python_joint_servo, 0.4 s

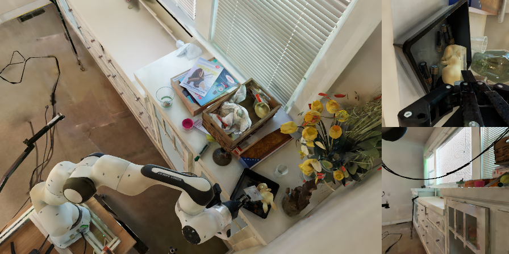R joints -12 36 -58 -81 89 125 6, 577 -616 108, 80 -21 -56, 55 -8 83, 2. Camera 239 -595 1245, 34 29 -89, 66 -75 0
arm.servo_j([-0.209, 0.627, -1.013, -1.421, 1.546, 2.182, 0.105])
arm.gripper.move(0.002)

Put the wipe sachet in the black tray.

arm.servo_j([-0.258, 0.699, -0.972, -1.370, 1.577, 2.144, 0.137])
arm.gripper.move(0.000)
